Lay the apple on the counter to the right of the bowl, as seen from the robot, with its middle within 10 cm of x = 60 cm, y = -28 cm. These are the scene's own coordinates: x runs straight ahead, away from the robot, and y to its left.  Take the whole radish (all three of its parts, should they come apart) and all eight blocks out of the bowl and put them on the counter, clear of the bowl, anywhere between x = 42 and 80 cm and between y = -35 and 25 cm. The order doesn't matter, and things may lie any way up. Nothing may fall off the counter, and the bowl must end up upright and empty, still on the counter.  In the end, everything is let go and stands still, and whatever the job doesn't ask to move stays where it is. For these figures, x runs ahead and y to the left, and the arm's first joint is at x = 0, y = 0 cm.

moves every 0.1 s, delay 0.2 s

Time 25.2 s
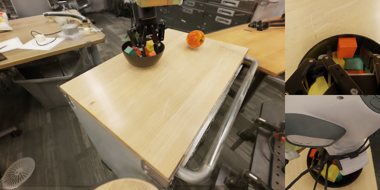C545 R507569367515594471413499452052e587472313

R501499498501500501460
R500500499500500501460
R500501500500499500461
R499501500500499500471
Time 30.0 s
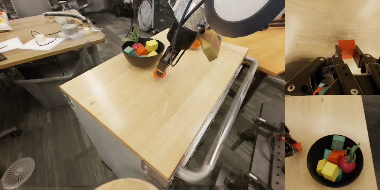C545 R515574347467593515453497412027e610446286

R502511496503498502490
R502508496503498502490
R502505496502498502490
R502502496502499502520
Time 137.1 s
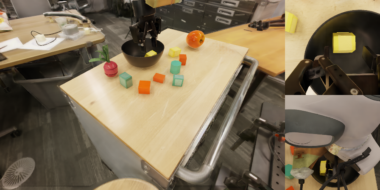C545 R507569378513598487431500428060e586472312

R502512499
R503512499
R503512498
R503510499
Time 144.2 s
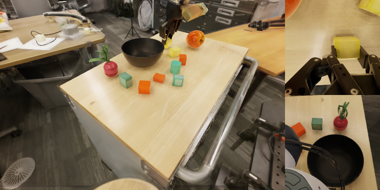C545 R528576411487598514432502427040e601464315

R502500495499501502513
R503500495
R502498496
R502497497
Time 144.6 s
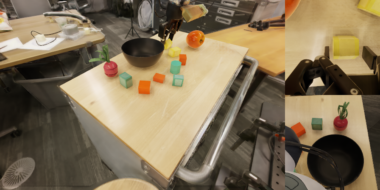C545 R528577410486598514431500428060e601464315

R501496497
R500497498
hold
hold
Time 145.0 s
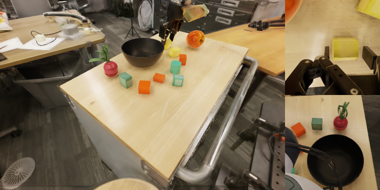C545 R528576410485598514431500428060e601463314

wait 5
R502489499500500499500
R504477497499500498500
R506463495494500493500
R509453492490500488500
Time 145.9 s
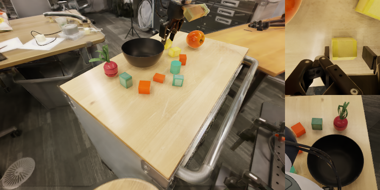C545 R528575409485598514431500428060e602462313

R509453495489500486528
R508458499490500486528
R506475503494501489526
R503489506498501492516
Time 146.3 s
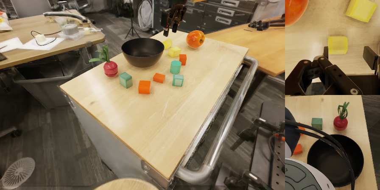C545 R531563406492600503432497427067e603460312

R502500508500502493507
R501506509501502494500
R501506509501502494500
R501504508502502495500
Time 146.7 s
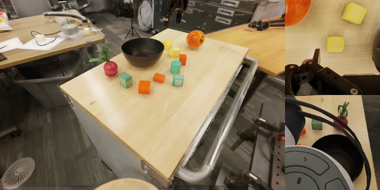C545 R531558405496600499433496426088e603460312

R500502507502502496500
R499500505501502497500
R500499503
R501499501
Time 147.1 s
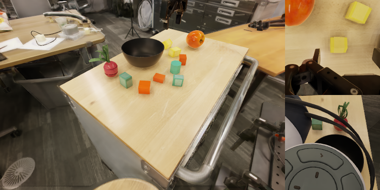C545 R532559406499600500432499427088e601462313

hold
hold
hold
hold
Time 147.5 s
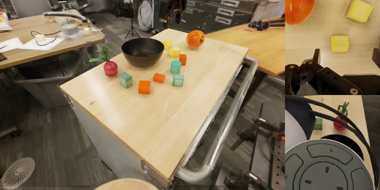C545 R531559407501600500431501428088e600463313

hold
hold
hold
hold
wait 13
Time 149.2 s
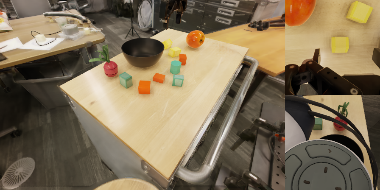C545 R532559407501600500431501428088e600463313

hold
hold
hold
hold
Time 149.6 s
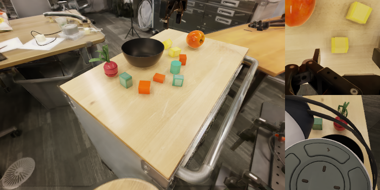C545 R532559406501600500431500428088e600462313

hold
hold
hold
hold
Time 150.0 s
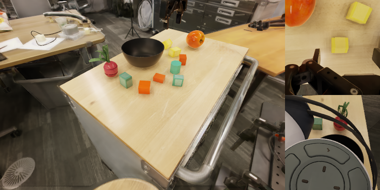C545 R532559406501600500431500428088e600462313

done
